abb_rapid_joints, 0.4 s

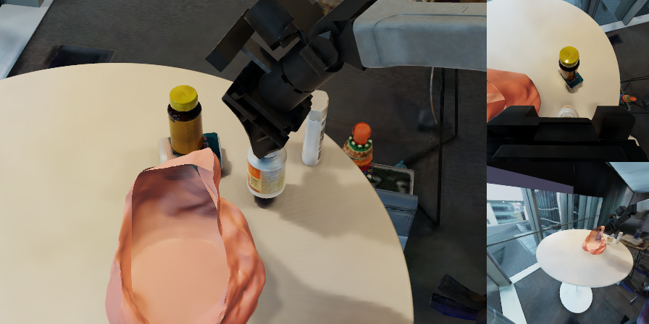R joints -16 118 95 -34 -7 -10, 471 -121 112, 54 -2 -84, -6 -100 -1, 36. Camera 240 508 818, 26 -62 -74, -92 -39 0
MoveAbsJ [-16.1,118.4,94.6,-34.3,-7.4,-10.5], vmax, fine, tool0;
g_MoveTo 36.3;

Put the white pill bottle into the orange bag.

MoveAbsJ [-11.0,118.0,114.4,-54.3,-6.0,-8.9], vmax, fine, tool0;
g_MoveTo 0.0;
